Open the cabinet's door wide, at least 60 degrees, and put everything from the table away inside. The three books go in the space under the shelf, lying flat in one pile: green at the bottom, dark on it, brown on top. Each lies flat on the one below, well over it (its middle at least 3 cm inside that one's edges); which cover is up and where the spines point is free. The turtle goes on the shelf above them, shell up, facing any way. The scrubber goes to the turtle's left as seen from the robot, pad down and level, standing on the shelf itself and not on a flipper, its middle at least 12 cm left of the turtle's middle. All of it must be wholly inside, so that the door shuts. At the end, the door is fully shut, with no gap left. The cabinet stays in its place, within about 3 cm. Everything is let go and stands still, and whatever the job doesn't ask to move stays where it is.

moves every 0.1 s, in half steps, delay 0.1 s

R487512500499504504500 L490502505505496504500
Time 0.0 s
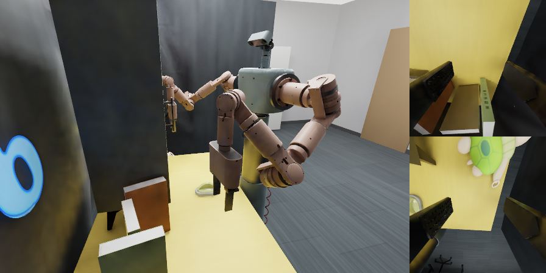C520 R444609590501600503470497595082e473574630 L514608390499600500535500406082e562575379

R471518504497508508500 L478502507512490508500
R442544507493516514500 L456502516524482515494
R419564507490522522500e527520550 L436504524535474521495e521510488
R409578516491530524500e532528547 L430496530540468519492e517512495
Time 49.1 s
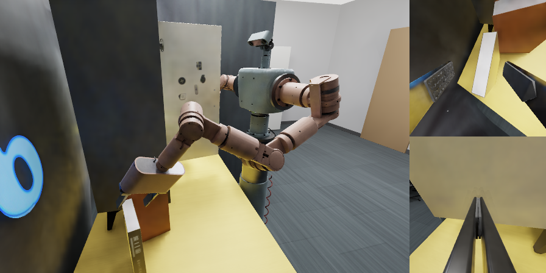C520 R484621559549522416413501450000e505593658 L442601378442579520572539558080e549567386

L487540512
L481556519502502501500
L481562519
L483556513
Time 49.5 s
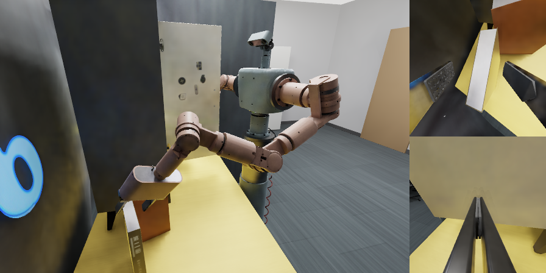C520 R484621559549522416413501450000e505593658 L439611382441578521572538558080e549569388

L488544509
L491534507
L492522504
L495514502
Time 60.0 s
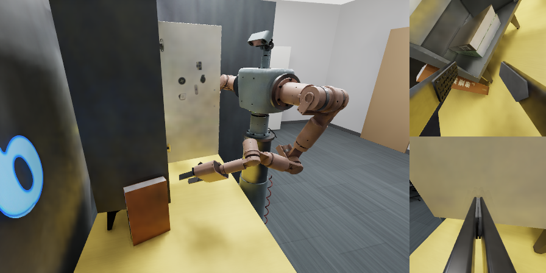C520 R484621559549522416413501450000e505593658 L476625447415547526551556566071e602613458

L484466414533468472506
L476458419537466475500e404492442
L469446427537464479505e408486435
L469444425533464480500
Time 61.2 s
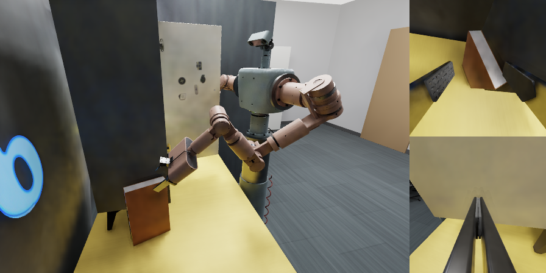C520 R484621559549522416413501450000e505593658 L450604416431571515482464592080e550592434

L434492500532472482500
L446494504524478485500e463454466
L463496504516486491500e482474462
L480500497508492494500
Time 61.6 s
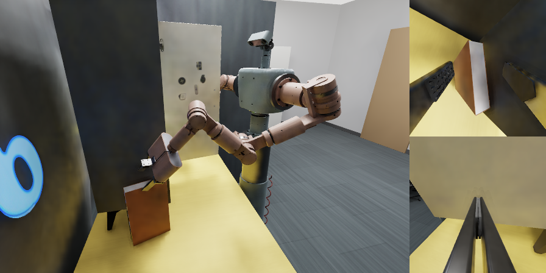C520 R484621559549522416413501450000e505593658 L438603417437575518463450578080e542583429

L490498499
hold
hold
hold
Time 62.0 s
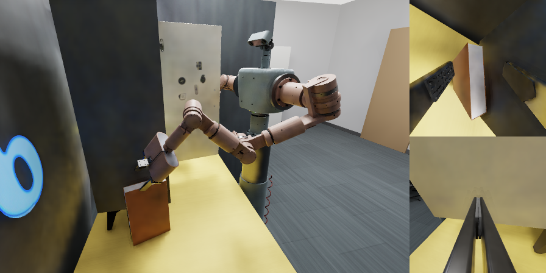C520 R484621559549522416413501450000e505593658 L437603416437576518461449577080e541581426

hold
L496510501
L490520499
L481540500499502502500e513512477
L473554503e516514472
L478558501
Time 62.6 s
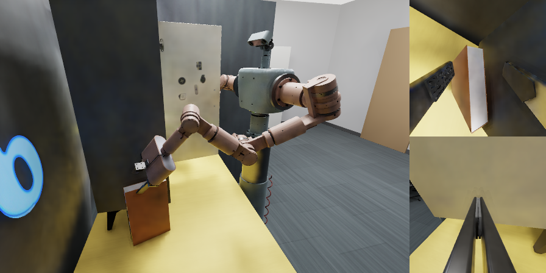C520 R484621559549522416413501450000e505593658 L433609416436574519462448577080e542582425

L480550501
L483538505
L487528506e506502483
L490520503e506502477
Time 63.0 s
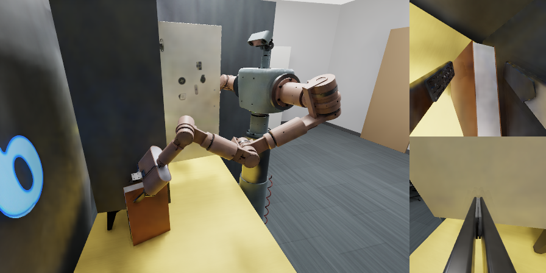C520 R484621559549522416413501450000e505593658 L429617417436574519462448577080e543583423

L497514497
L503506492496500499500
L507502487493498495500
L511498481487496493488
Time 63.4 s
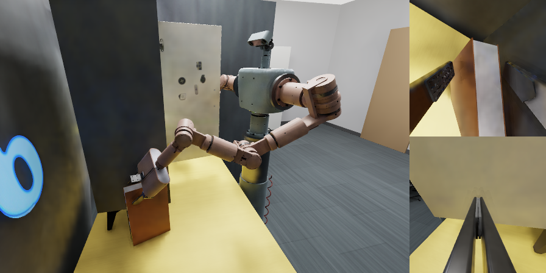C520 R484621559549522416413501450000e505593658 L429620416437576517461450577080e544583420

L516496474484496492488e502494477
L520498469482496491485e504492472
L523502459478496490489
L520502462481496489486
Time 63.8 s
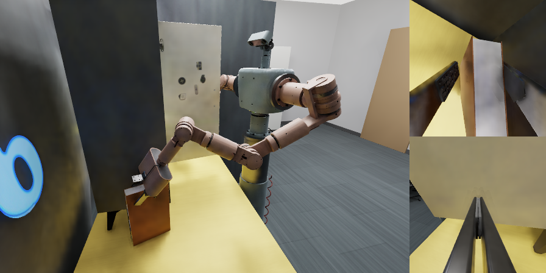C520 R484621559549522416413501450000e505593658 L433620410442581505455463582061e544582418

L518502468483496490489
L514500473486496493491
L511502481489498494495e500492481
L505500491495498496460e500494481
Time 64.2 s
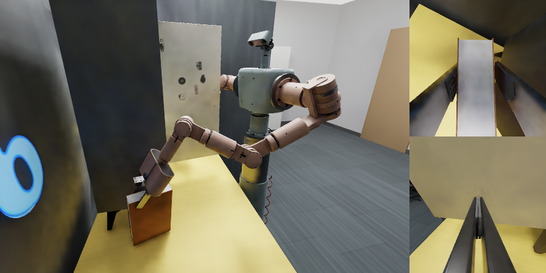C520 R484621559549522416413501450000e505593658 L436620404447585494451475584048e543581416

L502500494498500499460
L501500498500500500462
L501500498500500500462
L500500500500500500462
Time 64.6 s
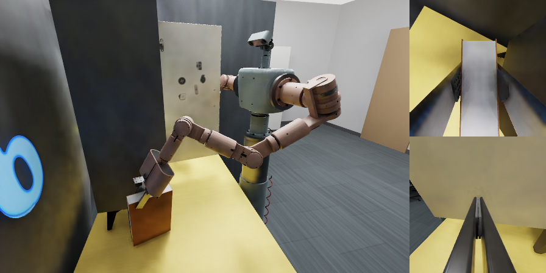C520 R484621559549522416413501450000e505593658 L437620404448585494451476584039e544580414

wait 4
L504496495
L506490489
L513474475497502503490
L518458466495506509490
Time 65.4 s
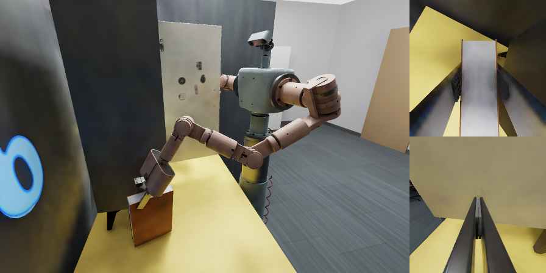C520 R484621559549522416413501450000e505593658 L438618402447585494452476584039e546582413

L523446476483514524490
L527442489472522537490e581574469
L542462508465524538490e605588480
L548478519463522538490
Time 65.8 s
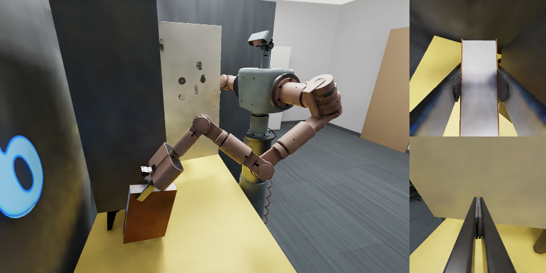C520 R484621559549522416413501450000e505593658 L443605399428568488469483594039e559592409

L560494534461522533490
L569504539458522529490
L582516550455522526490
L592524556453522524490
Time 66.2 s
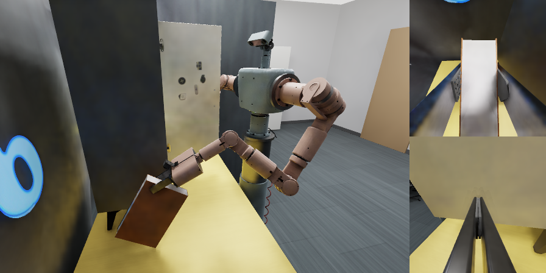C520 R484621559549522416413501450000e505593658 L456604407412545484486508599039e586607410

L602536564452520517490e665544544
L608542566452518510490e662528558
L608548572456516505490
L607548576455514501490
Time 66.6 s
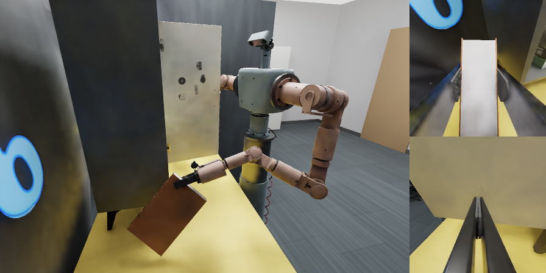C520 R484621559549522416413501450000e505593658 L477610420406529483496541591039e617613418

L607548576456514497490
L607548576460514494490
L605538580462514495490e620466556
L604534584464514494490e614458556
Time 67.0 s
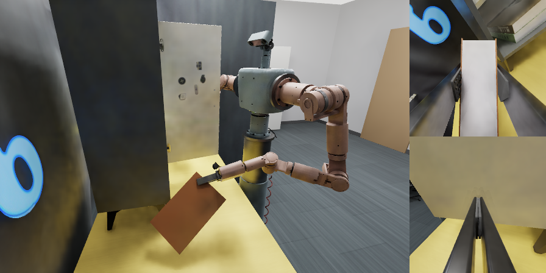C520 R484621559549522416413501450000e505593658 L498618436405525484505567574039e642609427

L602526589466516494490
L599518593466518494490
L586506603465524498490
L575500612468526501490
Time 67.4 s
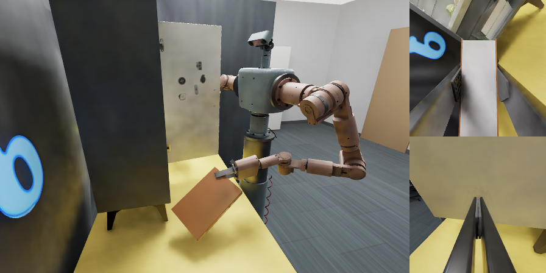C520 R484621559549522416413501450000e505593658 L517621455404525491516582555039e659602432

L551490620466532507490
L532482626466536513490
L492476623465538520490
L462474618463538525490
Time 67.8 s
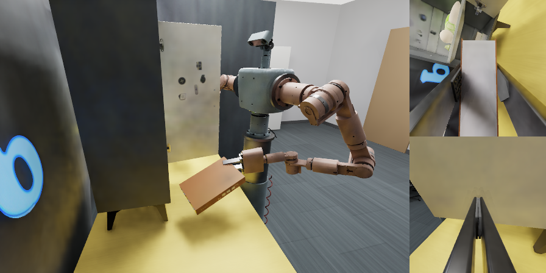C520 R484621559549522416413501450000e505593658 L524619481402517511519594528039e658602429

L422474593469532527490e388560481
L395476573474526527490e365560479
L377480547479518522490
L370488530483512517490
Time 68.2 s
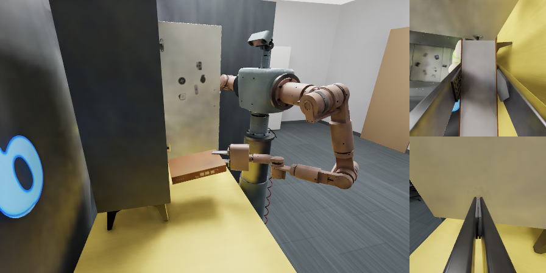C520 R484621559549522416413501450000e505593658 L505615497404504528506600507039e636611427

L364490517490506511490
L363492509493502508490
L363492502496500505490e359504496
L363492498e357494491
